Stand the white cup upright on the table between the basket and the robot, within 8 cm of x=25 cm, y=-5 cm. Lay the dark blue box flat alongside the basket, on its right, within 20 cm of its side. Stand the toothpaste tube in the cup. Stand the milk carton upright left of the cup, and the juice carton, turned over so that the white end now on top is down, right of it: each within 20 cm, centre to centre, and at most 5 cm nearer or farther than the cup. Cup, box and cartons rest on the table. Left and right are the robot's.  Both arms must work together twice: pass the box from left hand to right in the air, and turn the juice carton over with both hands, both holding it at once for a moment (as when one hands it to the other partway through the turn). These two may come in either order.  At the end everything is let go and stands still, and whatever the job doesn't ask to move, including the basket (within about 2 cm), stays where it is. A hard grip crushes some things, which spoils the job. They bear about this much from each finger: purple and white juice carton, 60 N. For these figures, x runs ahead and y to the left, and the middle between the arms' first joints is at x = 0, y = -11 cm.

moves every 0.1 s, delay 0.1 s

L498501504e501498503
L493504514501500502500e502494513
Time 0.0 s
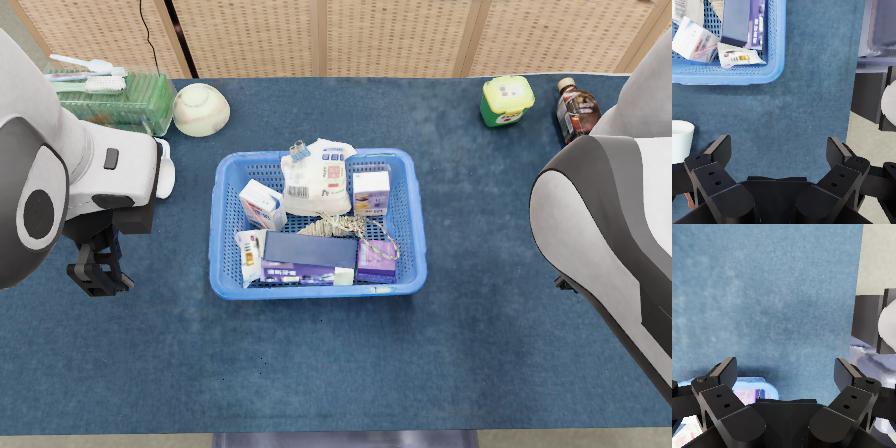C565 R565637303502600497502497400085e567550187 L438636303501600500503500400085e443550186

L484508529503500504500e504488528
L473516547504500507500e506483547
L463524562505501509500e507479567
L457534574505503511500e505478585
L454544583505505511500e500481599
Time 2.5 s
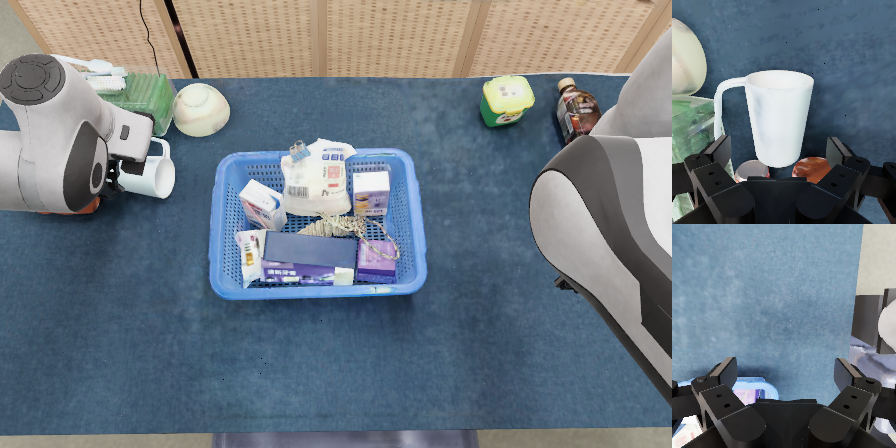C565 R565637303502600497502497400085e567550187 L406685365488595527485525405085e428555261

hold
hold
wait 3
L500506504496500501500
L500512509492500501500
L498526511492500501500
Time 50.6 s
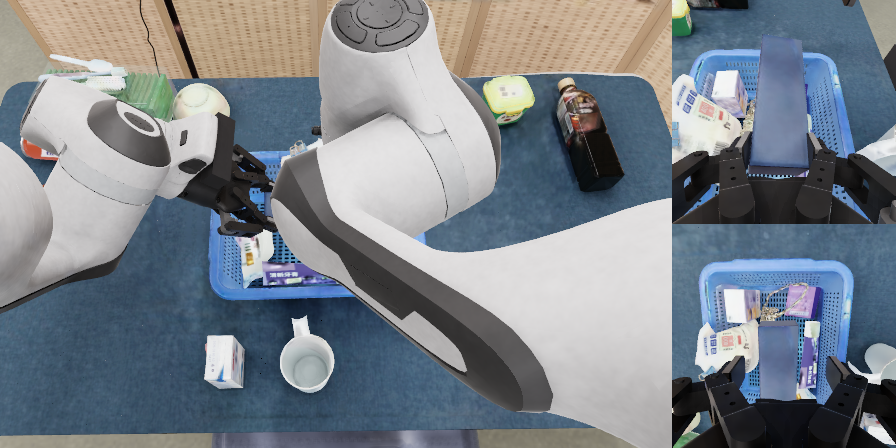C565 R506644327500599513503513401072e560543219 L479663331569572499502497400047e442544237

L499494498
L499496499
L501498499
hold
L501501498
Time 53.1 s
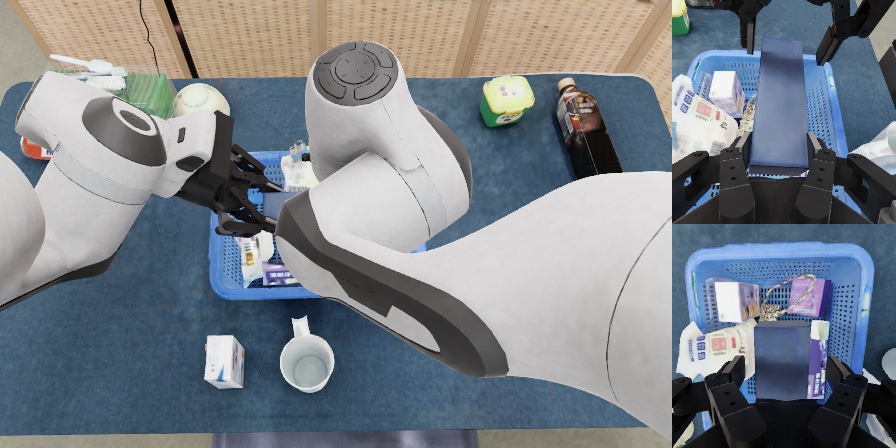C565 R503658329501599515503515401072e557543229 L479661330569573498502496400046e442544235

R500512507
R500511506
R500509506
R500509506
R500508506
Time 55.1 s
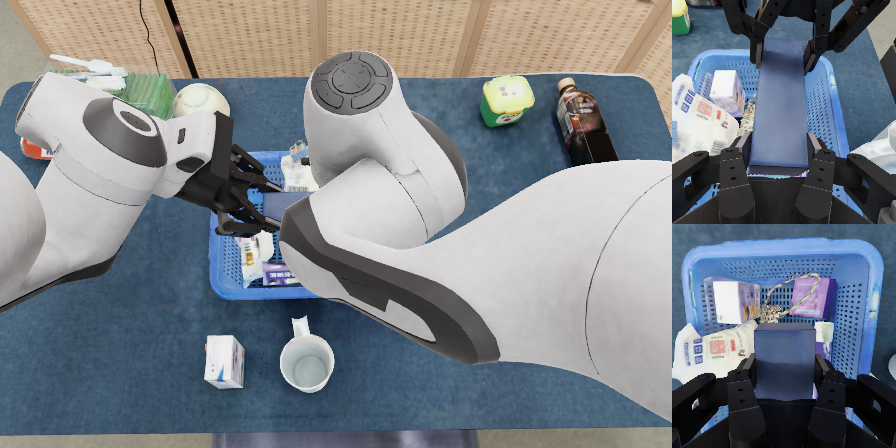C565 R503661330502599516503516401046e557543232 L478662330569573499502497400046e442544235

R500501502
hold
hold
hold
hold
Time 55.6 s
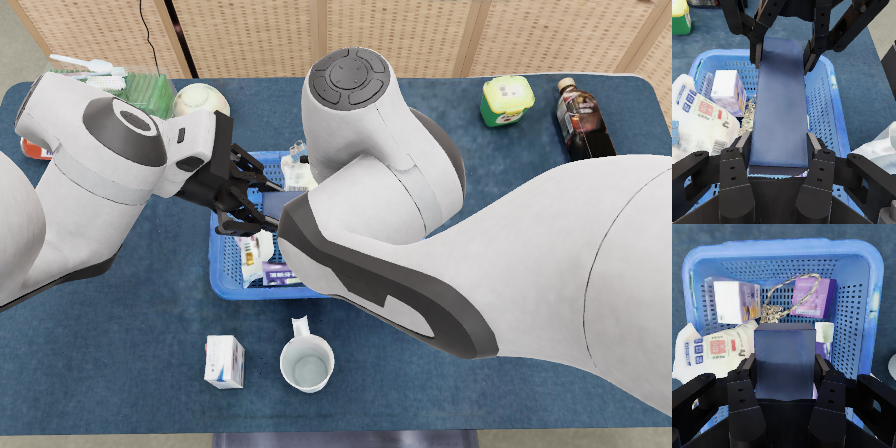C565 R503661330502599515503515401046e557544233 L478661330568573499502497400046e442544235

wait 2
L501499499499500500524
L501499499499500500524
L500498498499500500524
L500498498499500500517
R513498499 L494493499500500500508
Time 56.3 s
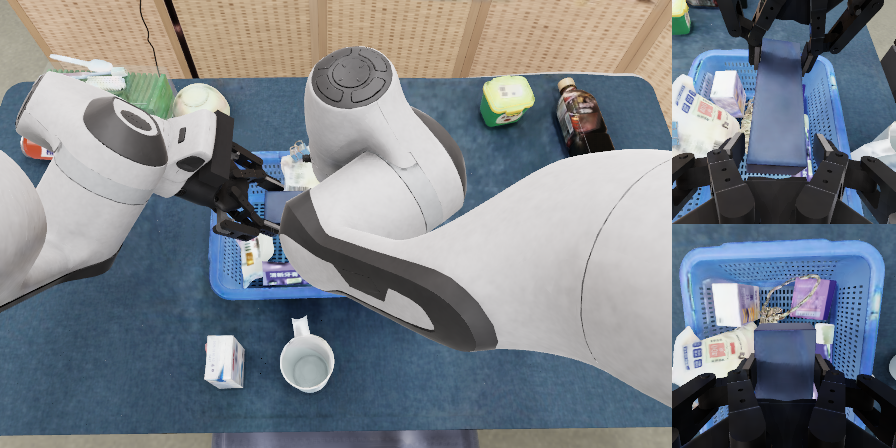C565 R504662331502599514502514401046e557544234 L479661330569573499502497400066e442544235

R526496499 L489488500
R540496499501497501490 L495485505500499505500
R550496497501495501490 L501484511499499510500
R553494495501490501490 L511489513499499513500
R551493493502486501490 L520496515500499514500
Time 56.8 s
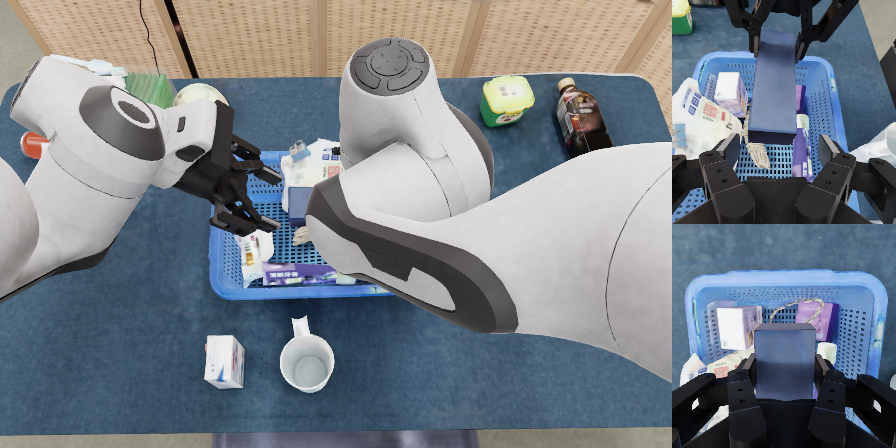C565 R516663333503599512504512401046e559543233 L479657332565576498502496400070e443543234

R549492493502481501490 L524503516501499515500
R547491493502477501490 L524507517501499515500
R547491494501475501490 L522508519501499515494
R547492495501474501490 L522509521501499515494
R546492495501474501490 L522511522501498514495
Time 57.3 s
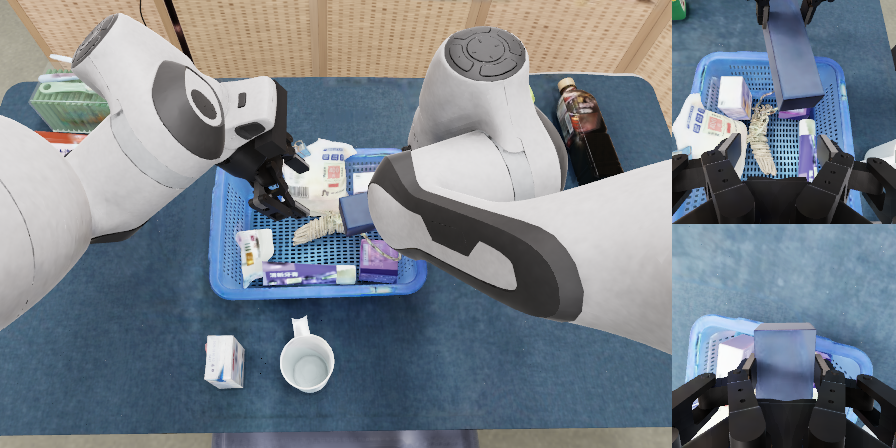C565 R534662335501599512526511404046e562543229 L489656335553585498503496400066e445544234

R546493494500474500490 L523511523501498514500
R545493493500474500490 L524511524501498514500
R544493492499474501490 L524511524501499514500
R543494492499473501490 L525510525502499513500
R543495492499472501490 L526510526502498513500
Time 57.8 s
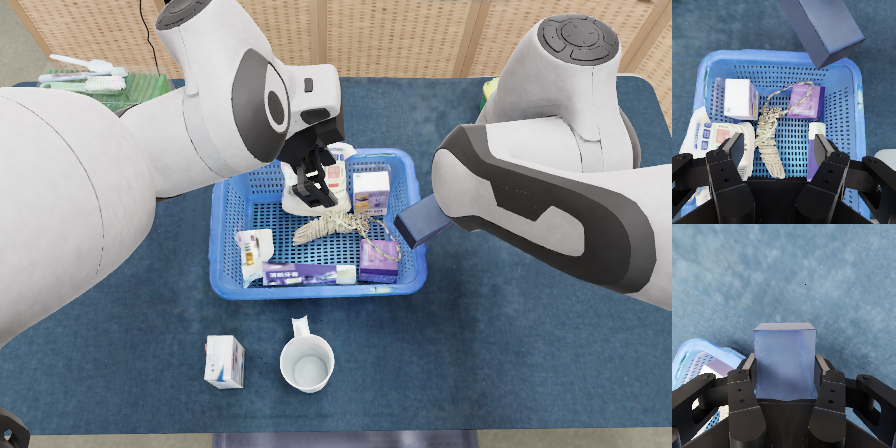C565 R553661337500599511554509416046e565542228 L499657340537593498504496400063e448545239

R539498493498471501490 L526510526502498512500
R536502494498470501490 L527511526502498512500
R530508496498470501490 L527512526501499513495
R526514498498469501490 L527514526501499513495
R519524500498469501490 L524519526500499514500
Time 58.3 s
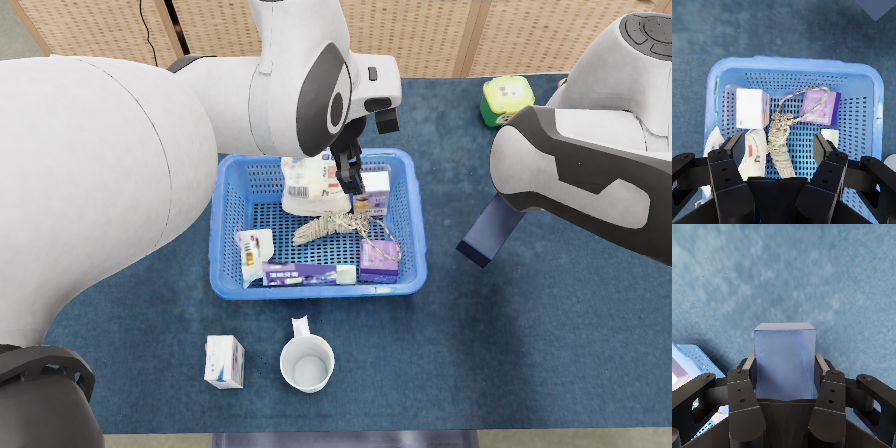C565 R570662336498600508580506440046e568543229 L509659345521598499505498400059e452548247

R513531501498470501490 L521523525500499514500
R505539503499471501490 L514528524499499514500
R499545504499471501490 L509532524499499514500
R495548504499472501490 L504534523499498514500
R493550503500473500490 L502534522500498513500
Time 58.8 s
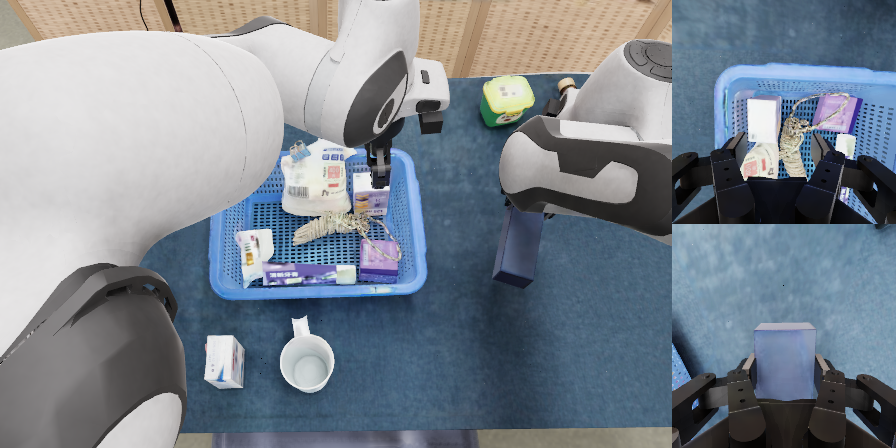C565 R576675335497600503596503472046e569544239 L516666351505600500506499400058e457553257

R492549504500474500490 L500530518500499509500
R491546504500477501490 L499524514500499506500
R491534504501483501490 L497517510500500504500
R492528505501488501490 L496512509
R492522505502492501490 L496510507
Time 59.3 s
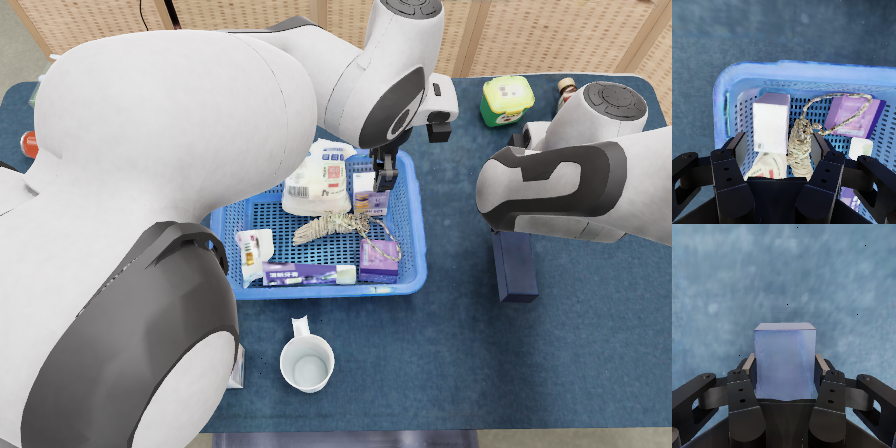C565 R575693335498600500600502499046e567549255 L517674354496600499507499400058e461559265

R493519504502494502490 L497509507
R493517504502495502490 L497510506
R494514503502496501490 L497510506
R496511503502497501490 L497512507
R496508503502498501490 L497513507
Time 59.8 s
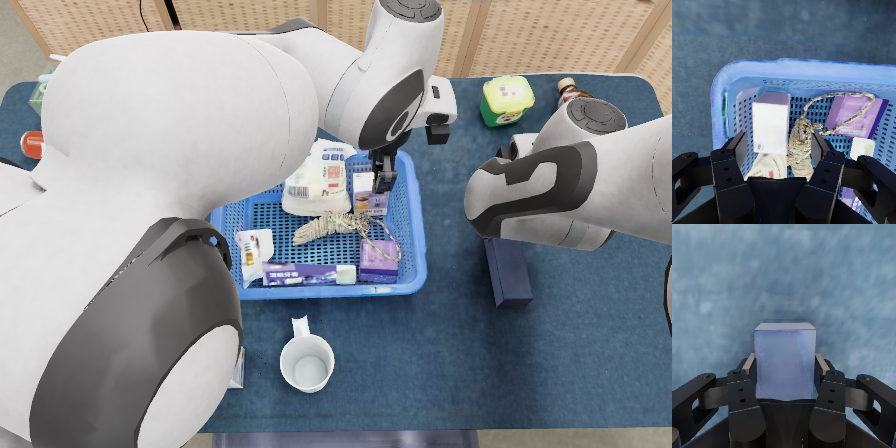C565 R574700335498600499600502503046e567552261 L517676354496600498507499400058e461559265

R496504503503498501490 L497512507
R496503503503498502490 L498513508
R496503502503498502490 L498514508
R497504501502498502490 L499514508
R497505501 L499515509
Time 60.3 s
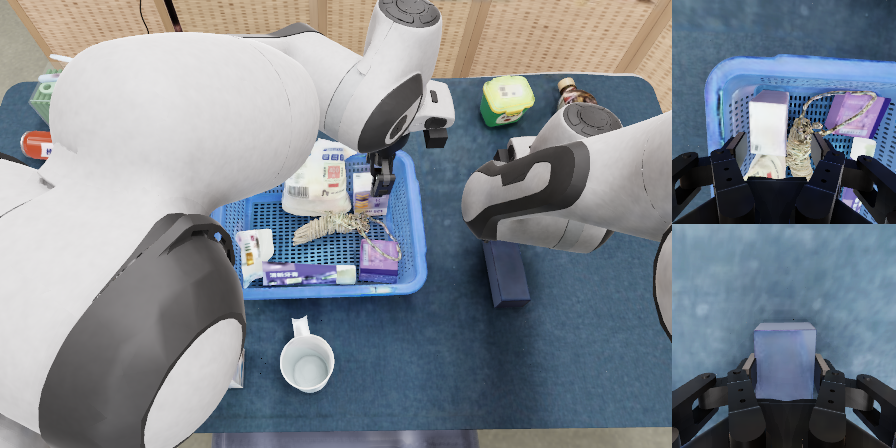C565 R574702336498600500600502503046e567553263 L516678354495600497507498400058e462560266

R497505501 L499512509
R497505501 L499510509
R496505501 L500508509
R496505501 L500507509
R496505501 L500507509
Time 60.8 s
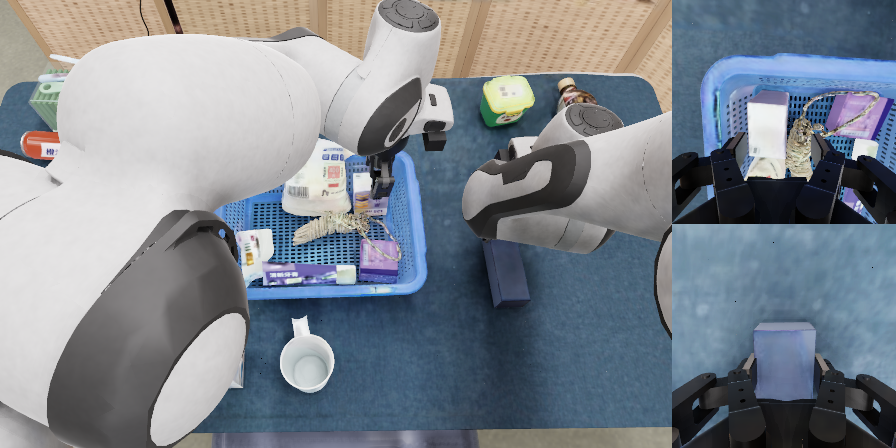C565 R574702336497600500600503503046e567553263 L516679354495600497507498400058e462561267

R496505501 L500507507
R496505501 L500505505
R496505501 L500503503
R496505501
R496505501
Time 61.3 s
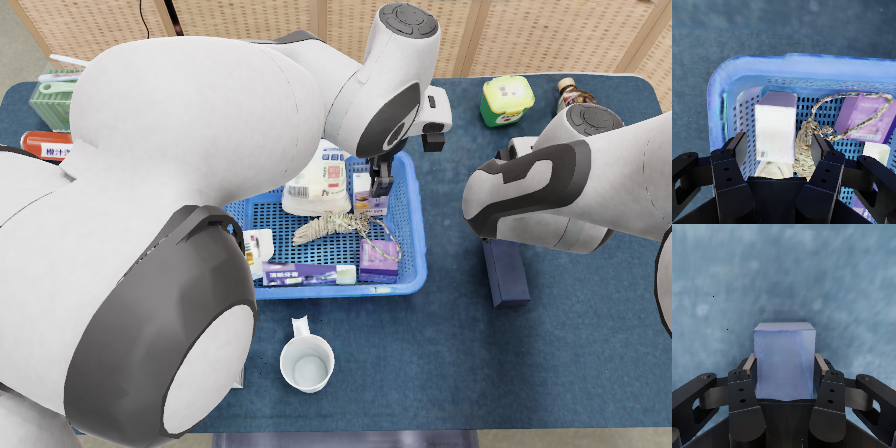C565 R574702336497600500600503503046e567553263 L516682356494600499507500400058e462562268

R496505501
R496505500
R497505500
R497505500
R497505500
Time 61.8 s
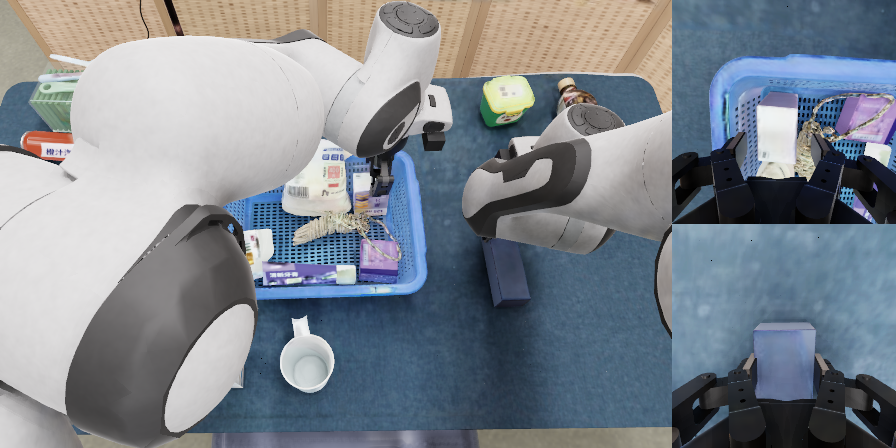C565 R574702336496600501600504504046e567553263 L516681356495600500507500400058e463562268

R497505499
R497505499
R497505499
R498503499501500499525 L500505499
R500501500501500499525 L500510500499502500500
R500500500501500499525 L500514500
R500499498500500500518 L500517501
R499481498500500500509 L500517501
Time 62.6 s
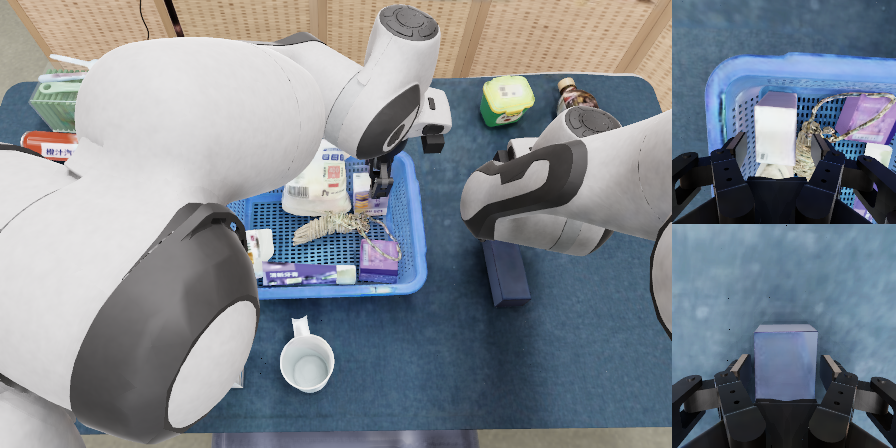C565 R574703337497600501600503504066e567553263 L516683356494600499506499400058e463562269

R499464499 L500515502
R499456498 L500512502
R496446494497503502500 L500511500
R495440489494507504500 L500510497
R496443487493508504500 L500510496
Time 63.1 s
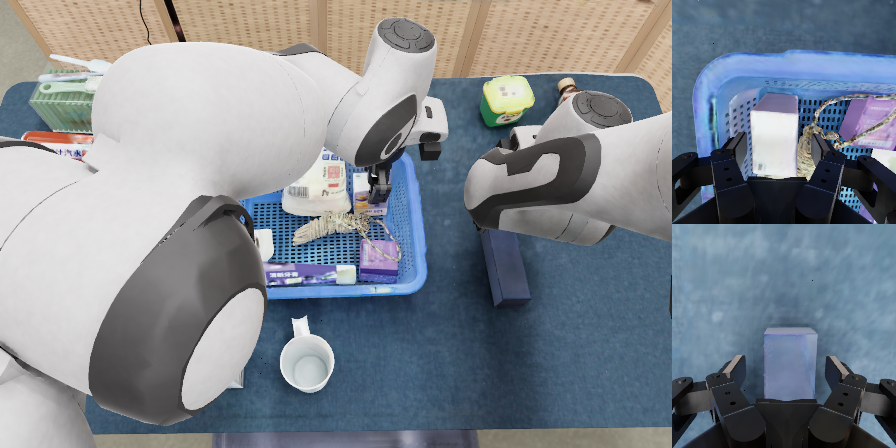C565 R573695338495600501600505504071e567551259 L516688356494600499506499400058e463564271

R495448485491511506500 L500510494
R494454483489514508500 L500511493
R493459483487516510500 L499510493
R492462484487517510500 L499508494
R492463485487517511500 L498506495501500500460
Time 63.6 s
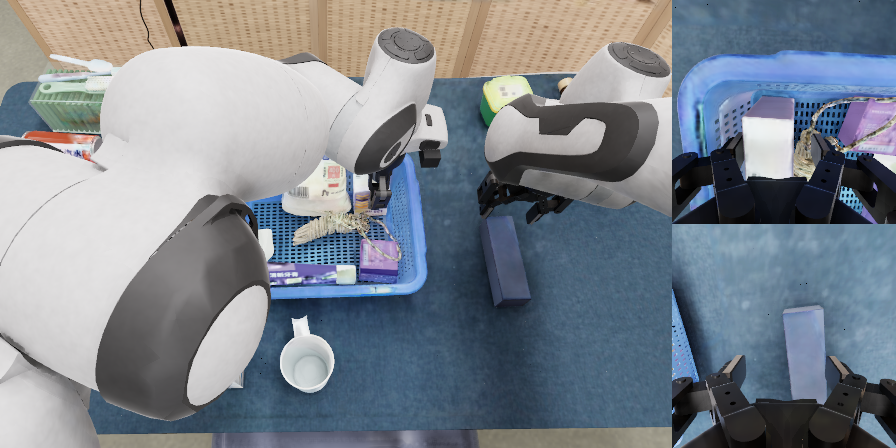C565 R570681336486599492599514490071e568547249 L516690355494600499505499400058e464565271

R491464484487517511500 L499505495501500500460
R490463484486517511500 L499505494500500500460
R490462484486518511500 L498505494500500500460
R489462485486518511500 L498505493500500500460
R489462485486517511500 L498505493500500500460
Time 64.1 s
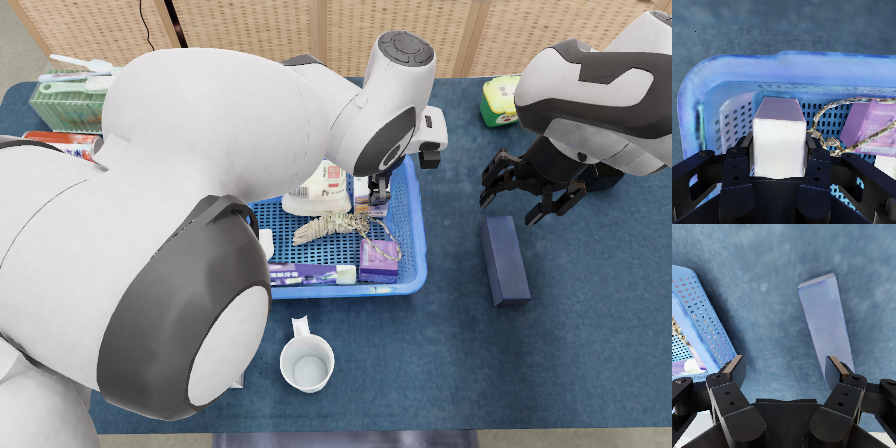C565 R566672334470593481592523468071e569546248 L516691355494600500505500400039e464565271

R489464485487516511500 L499491492499500499461
R489466486487516510500 L501476491
R491471487489513508500 L501471490
R492473487490511507495 L502457488500500494490
R491475487490511507495 L502447486499499490490
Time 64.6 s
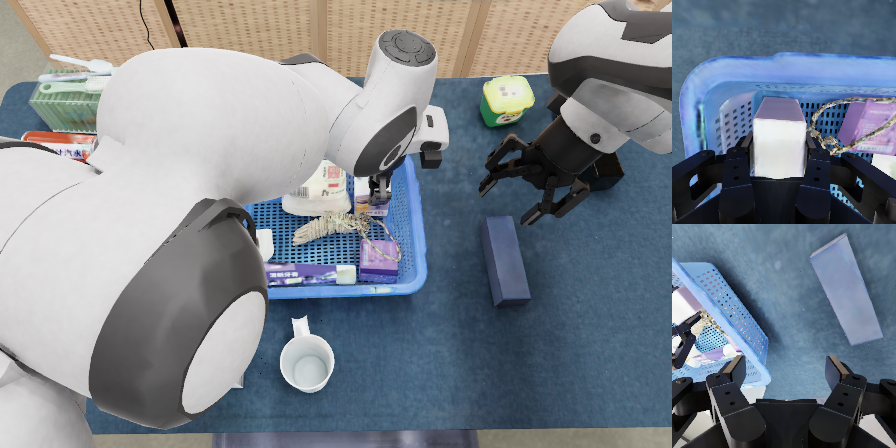C565 R562664332455586476581528449070e570546247 L517688354495600500505501400039e463563270

R490475487490511508500 L500440484499500487490
R493478488492509506500 L496450486499501489490
R491476489491510507500 L492454484499502484490
R488474488489512509500 L491458481499502479490
R484472488487515511500 L489463480500502475490
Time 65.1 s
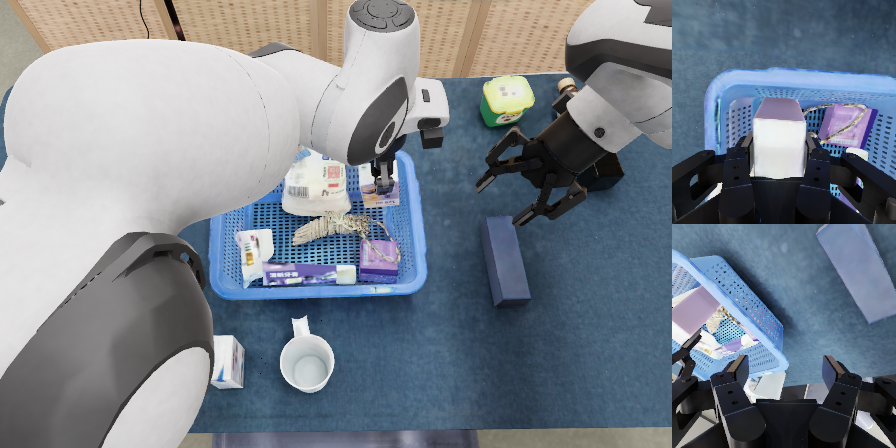C565 R559660331446580475573530438066e571546247 L518673351510600500507499400039e458555261

R483472488486516511500 L485466480502502473490
R483473489485516511500 L483471480503502473490
R481474489485515512500 L483474480504502473490
R480476490485515512500 L484477481505502473490
R479478490485515512500 L486478482505502473490
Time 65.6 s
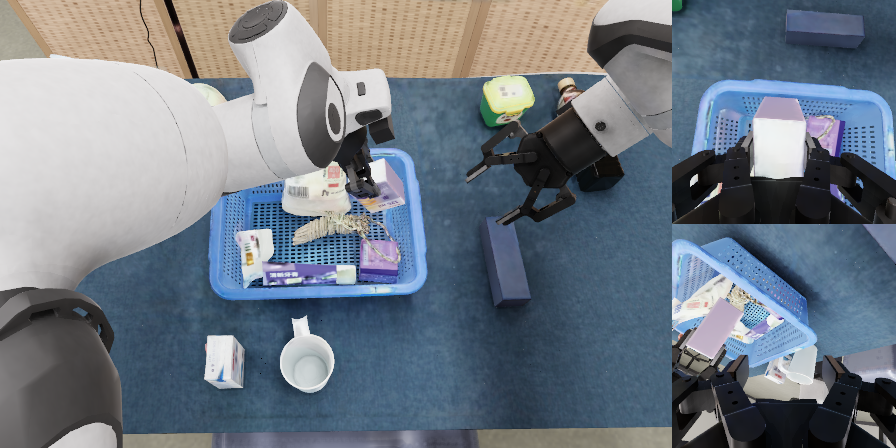C565 R552655330431569477555529422066e571546247 L513666345543590499507495400039e451549251

R478481489485516512500 L488479482505503473490
R477482488485516512500 L490478482504503472490
R476484487485515513500 L492475482504504471490
R475484487485515513500 L492473484505503470490
R474485488485515513500 L492472485505503469490
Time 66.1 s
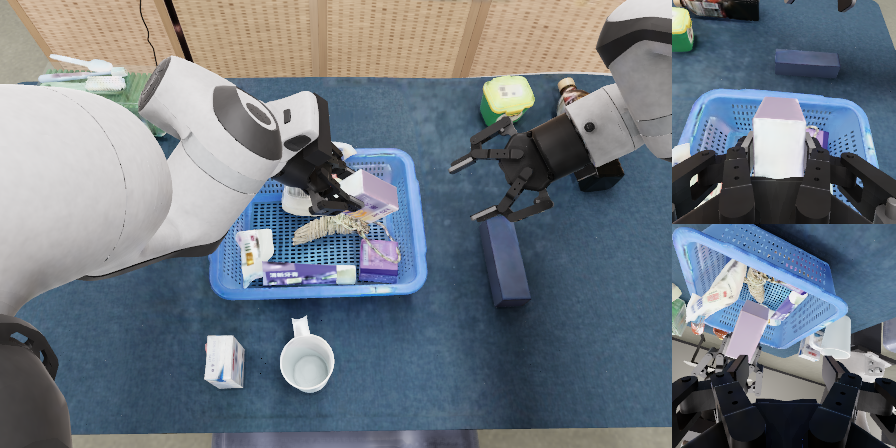C565 R544652331419555483534522409066e572547248 L507664338569572501507495400039e447547246

R473485488485515513500 L492471487506502469490
R471486489485514513500 L492470488506502468490
R470486489485513513500 L492470490506502469490
R476487488488509510500 L496473495506501476490
R477487488490508509500 L498475499506501477490
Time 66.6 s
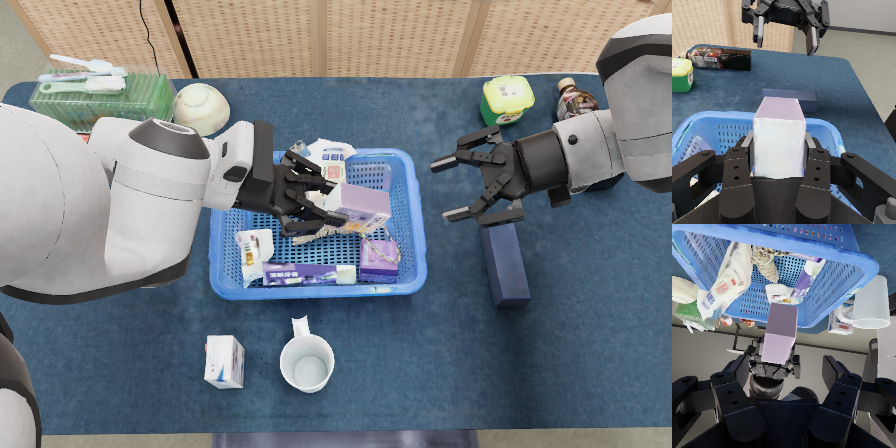C565 R535651331409541493513511401066e571547249 L502661331589546501504494400039e442547247

R479486489491507508500 L500476501506500478490
R479486490491507508500 L500476501506500478490
R482487490492506507500 L499477503506500481490
R487488489494504505500 L498477504507500481490
R491488489496502503500 L497476505507499481490
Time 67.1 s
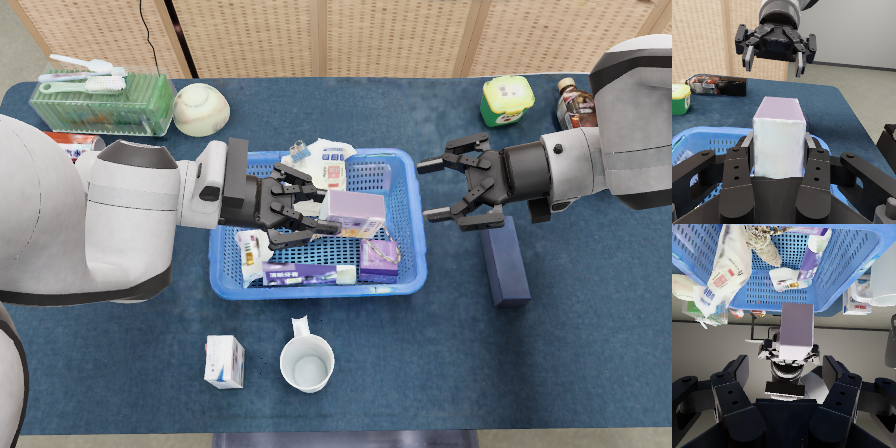C565 R530651331406533499503503400066e571547249 L500659327596529500502493400039e439548251

R493488490497500502500 L497476505507499481490
R494487490 L496477505506499480490
R494487491 L497478506506498483490
R494487491 L498479508506498486490
R496488492 L500479510506498489490
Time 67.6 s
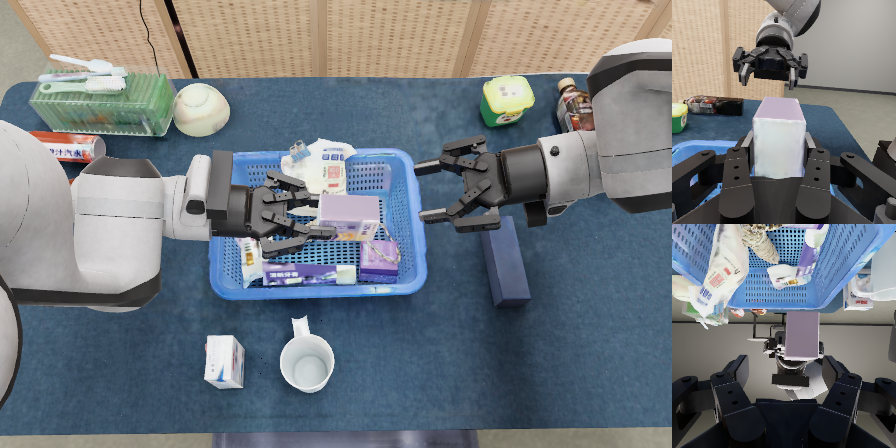C565 R528651331405532499502500400066e571546248 L498658325599516500501493400039e436550255

R499491493 L501478511507498491490
R501495496 L501478511507498492490
R502499498 L501478511507498492490
R502502500 L501482510505499494490
R501503500 L500487507503500496490
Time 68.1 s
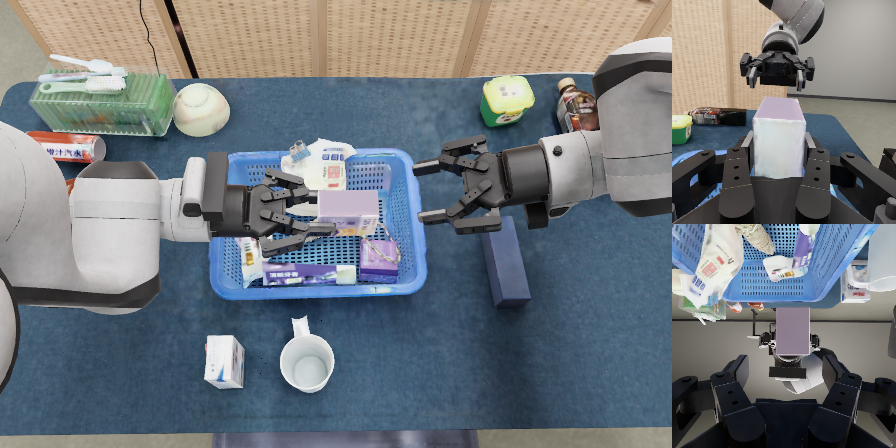C565 R528647329405531499501500400066e571545245 L498655326600510502502496400039e435551256

R500503501 L501493505
R500502501 L502497502
R500502501 L502500500
R500502501 L502501499
R501502501
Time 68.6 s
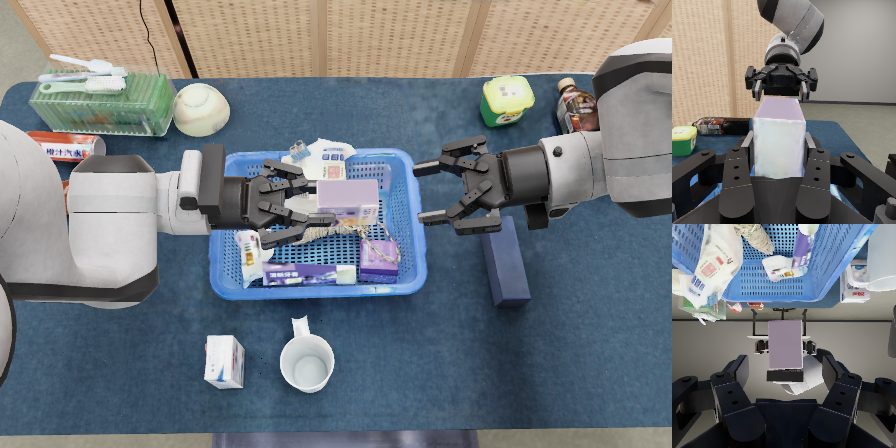C565 R528647328405531498502500400066e571545245 L498652328600507502502499400039e435551256

R501502501
R501502501 L499502500
R501502501 L499502500
R501501502
hold
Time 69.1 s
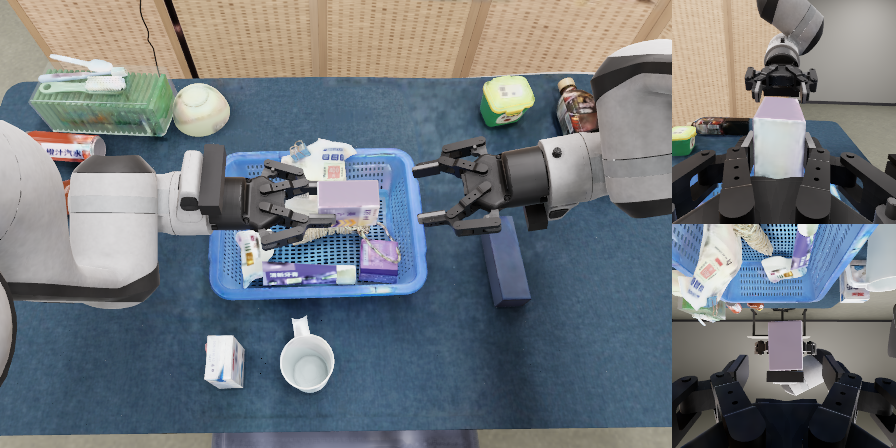C565 R528648328405531498502499400066e571546245 L498652328600507502502499400039e435551256

hold
hold
hold
hold
hold
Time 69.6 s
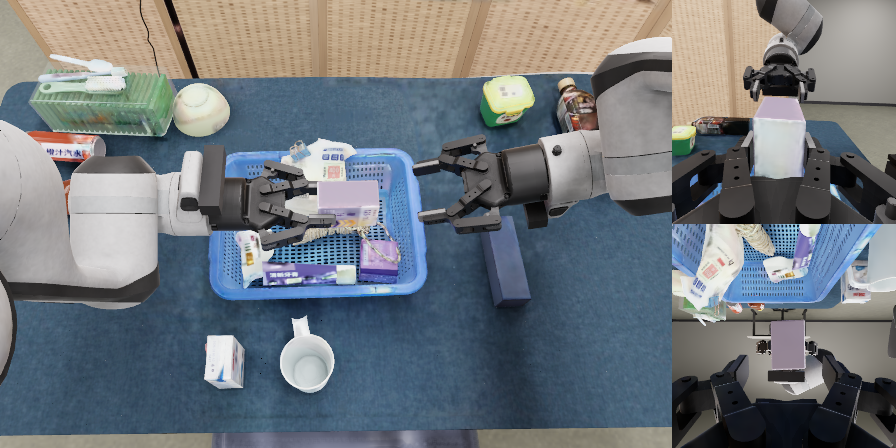C565 R528648329405531498502500400066e571546246 L498653328600507502502498400039e434551256

hold
R492502498503501501500
R483504496505502501500
R470508497504502501500
R462511498503503501500
R466512499501503500500
R469512500501503499500
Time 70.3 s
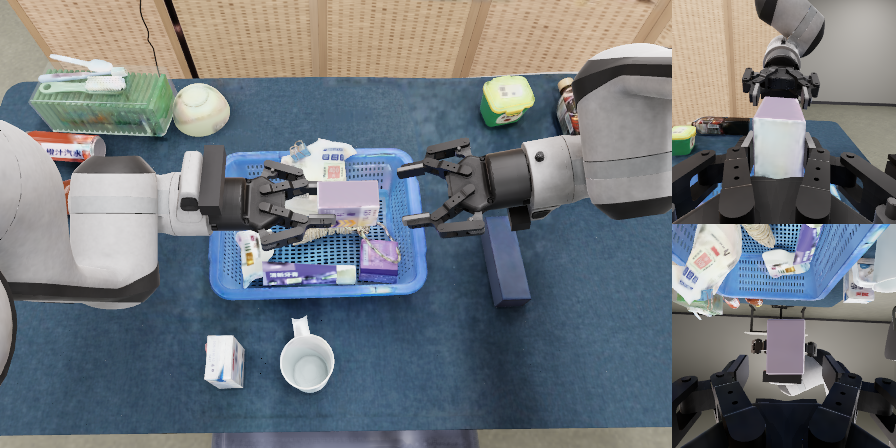C565 R521649328404529498504504400066e569546246 L498653328600507502502498400039e434551256

R475511501501504499500
R479510502501504499500
R481510502500504499500
R484509502500504499500
R487508502500505499500
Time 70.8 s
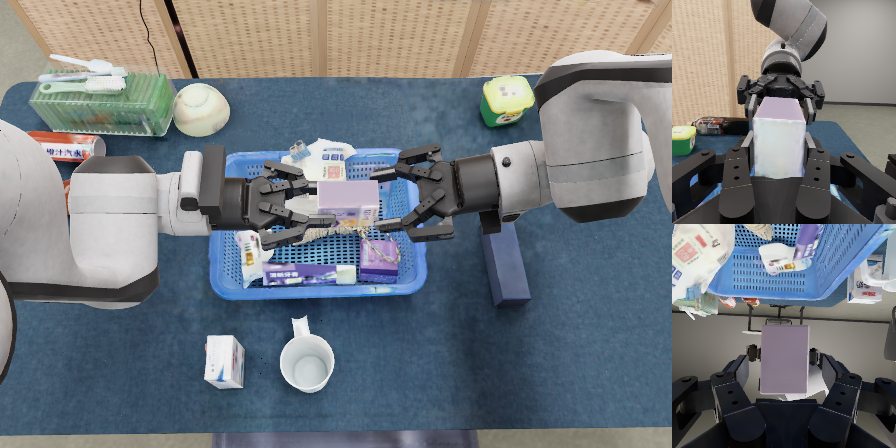C565 R512652328404529497504504400066e567546248 L498653328600507502502499400039e434551256

R490507502500505499500
R491506501501504498500
R493506501501504498500
R493505501500504499500
R494505501500504499500
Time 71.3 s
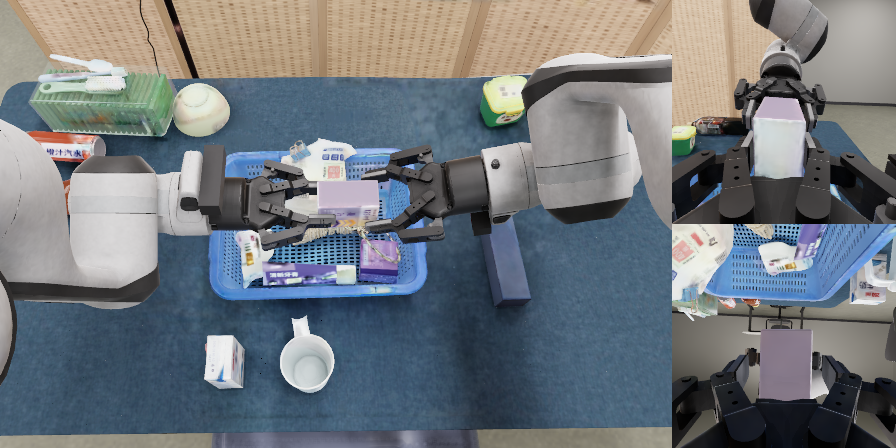C565 R510653328404529497504504400066e566547249 L498653328600507502502499400039e434551256

R494505501500504499500
R496504501500504499460
R498504501500504499460
R500503501500504499460
R501503501500504499460
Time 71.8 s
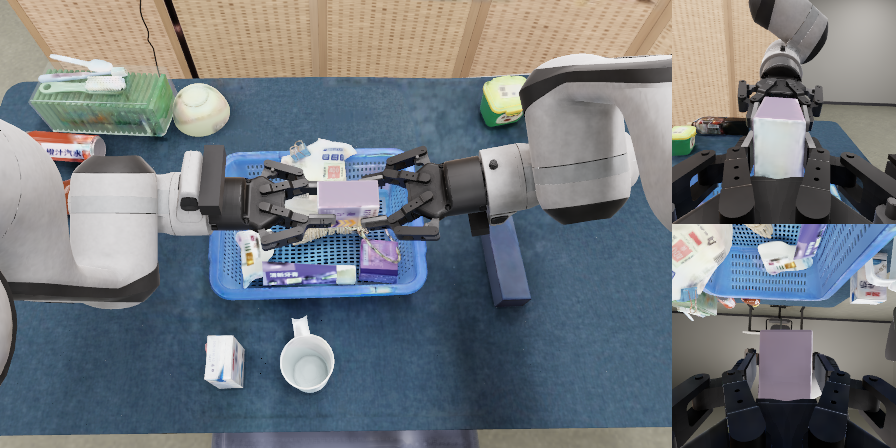C565 R509653328404529497504504400043e566547249 L498653328600507502502499400039e434551256

R501503501500504499460
R501503501500504499460
R501503501500504499460
R501503501500504499461
R501503501500504499490
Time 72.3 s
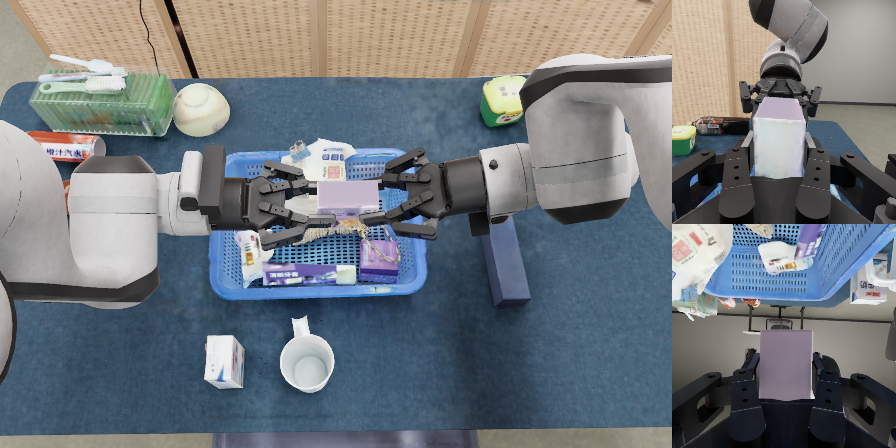C565 R509653328404529497504504400040e566547249 L498653328600507502502499400039e434551256

R501502501500504498490
R501501502501503498490
R501500502501503499490 L501498501
R501499502 L501498501
R502500501 L501498500
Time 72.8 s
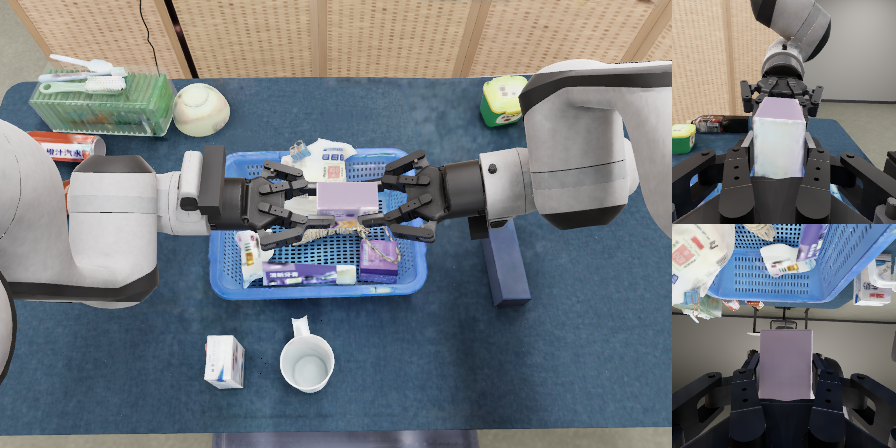C565 R509653328404529500501504400040e566546248 L498653328600508502502499400039e434551256

L501498500
L501498500
hold
hold
hold
L500498500500499499526
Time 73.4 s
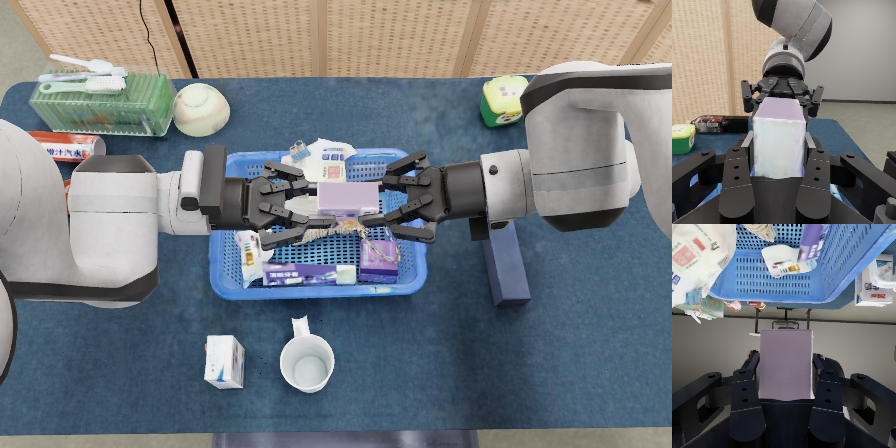C565 R509653328405530501500504400040e566546247 L498653328600508502502499400039e435551256

L500498500500499499526
L499498500500499499526
R498498499 L498501499500500500519
R501496495494502497490 L489503498501500502510
R506496492490506493490 L480502498
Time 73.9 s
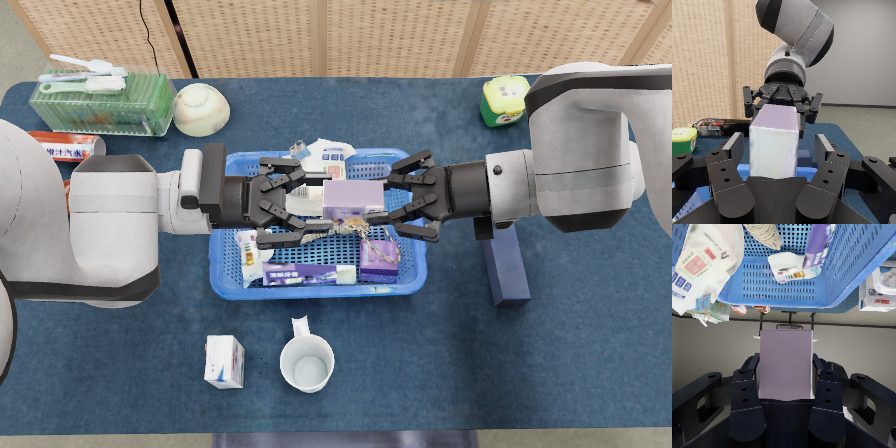C565 R511655329405531504498505400040e567546246 L498652328600506503503498400064e434551256

R510496489485511488490 L473502497
R512493484483513486490 L469503495500502504500
R510490479483513485490 L469506495498503507500
R508489475483513485490 L470508496497505511500
R506490472483513484490 L474510498496506514500
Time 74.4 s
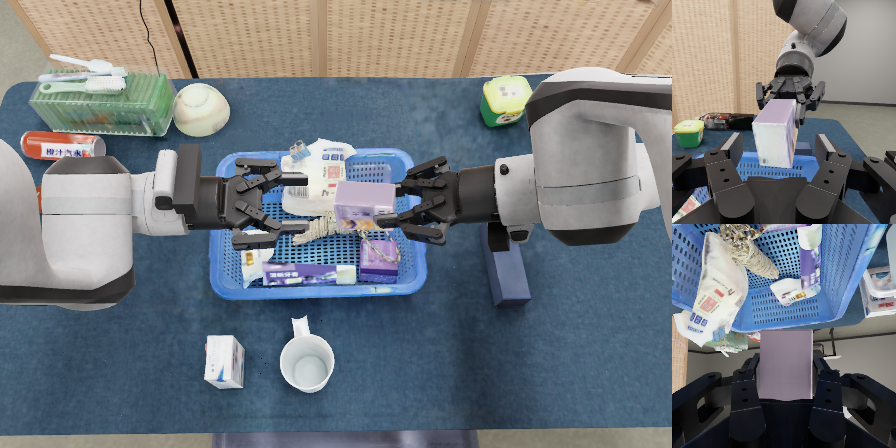C565 R517657328412546512481490402040e567544237 L489653328600508504504497400065e432551255

R504492470482514484490 L477513499495506516500
R502493469482514484490 L481516501495505518500
R500493469483514484490 L483519502495505519500
R500493469483514484490 L485520502495505520495
R500493469483515484490 L486520502495505520495
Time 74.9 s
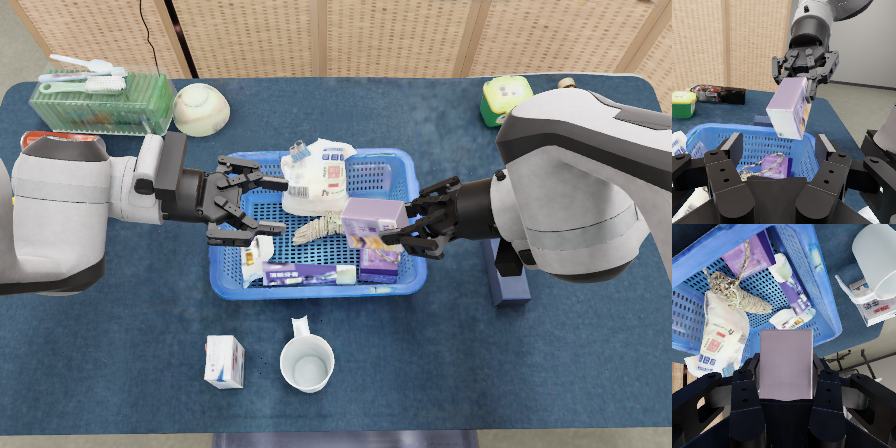C565 R519657320426565516460475412040e566542219 L481655328597523497499489401064e432550253

R500494470484515484490 L487520502496505520500
R501494471484516484490 L488520502496505520500
R502495471484516484490 L488520503496505520500
R504495472484516484490 L487520503495506520500
R506496473485516483490 L487520504495506520500
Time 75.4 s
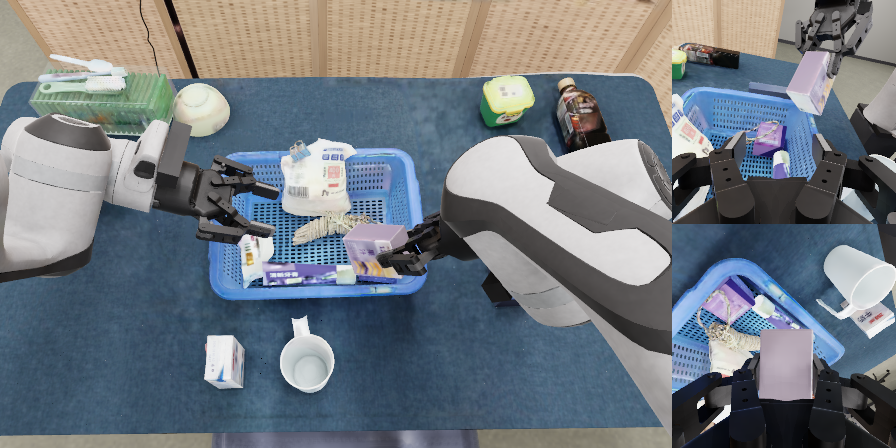C565 R519657311443581512439468427040e563544204 L477660328591541490498480402060e434549251

R507496474485517483490 L486520505496505520500
R506496473484517483490 L486520505496505519495
R506495473484517483490 L486520505496505519495
R506495473483516483490 L486520505496506519500
R506495473483516483490 L486521506496506519500
